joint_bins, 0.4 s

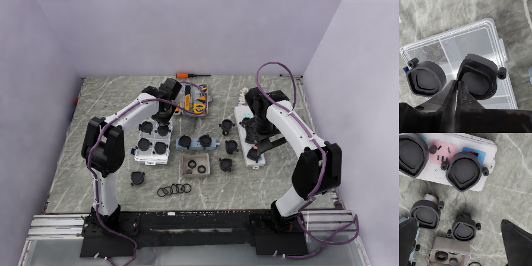R joints 17 91 79 -78 15 88, 268 -235 140, 7 -24 -97, -95 -31 1, 88. L joints -29 114 94 -50 -16 1, 398 138 97, 43 8 -90, -40 -87 -27, 3. Camera -185 -1 953, 52 -2 -85, -2 -100 1

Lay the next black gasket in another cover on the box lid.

128 128 128 128 128 128 254 129 128 127 129 129 128 0
